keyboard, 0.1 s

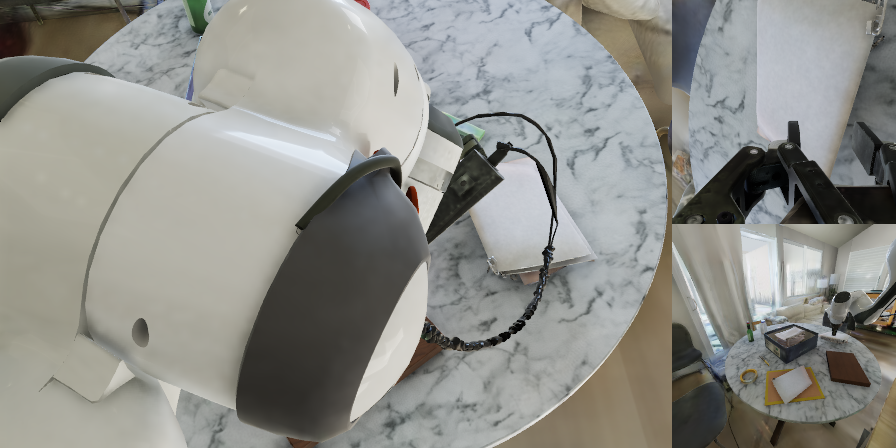R 112 755 536, 57 79 24, -73 62 -31, 45. Camera 869, -7 83 55, 100 9 0

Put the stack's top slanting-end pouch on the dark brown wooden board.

> a1 f4 i1 l3
